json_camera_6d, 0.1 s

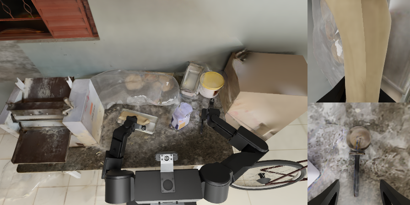R 377 96 1247, 8 20 98, 98 17 -11, 55. L -133 113 1233, 21 -33 92, -16 92 37, 27. Camera 1227, -1 -55 -83
{"right": {"position": [0.377, 0.096, 1.247], "rotation": [0.190, -0.965, 0.178, 0.979, 0.172, -0.114], "gripper": 0.055}, "left": {"position": [-0.133, 0.113, 1.233], "rotation": [0.964, 0.225, -0.139, -0.160, 0.915, 0.370], "gripper": 0.027}}

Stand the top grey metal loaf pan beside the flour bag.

{"right": {"position": [0.377, 0.131, 1.295], "rotation": [0.211, -0.960, 0.186, 0.972, 0.187, -0.138], "gripper": 0.056}, "left": {"position": [-0.136, 0.111, 1.232], "rotation": [0.963, 0.230, -0.139, -0.163, 0.911, 0.378], "gripper": 0.026}}
